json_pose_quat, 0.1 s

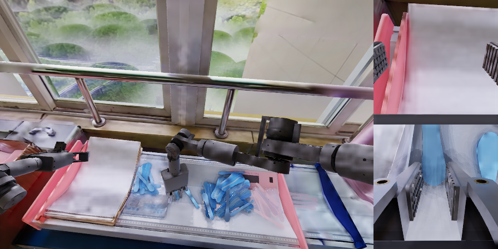R 409 38 -21, 1 -3 -100, 42 -91 3, 21. L 480 440 160, 72 1 -69, 0 -100 -1, 81. Base. Camera 58 4 747, 72 1 -69, 4 -100 3
{"right": {"position": [0.409, 0.038, -0.021], "rotation": [0.016, 0.977, 0.213, 0.001], "gripper": 0.021}, "left": {"position": [0.480, 0.440, 0.160], "rotation": [0.005, -0.921, 0.003, -0.391], "gripper": 0.081}, "base": [0.000, 0.000, 0.000]}

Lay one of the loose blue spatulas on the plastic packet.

{"right": {"position": [0.407, 0.038, -0.014], "rotation": [0.016, 0.977, 0.212, 0.000], "gripper": 0.020}, "left": {"rotation": [0.004, -0.920, 0.003, -0.391]}}
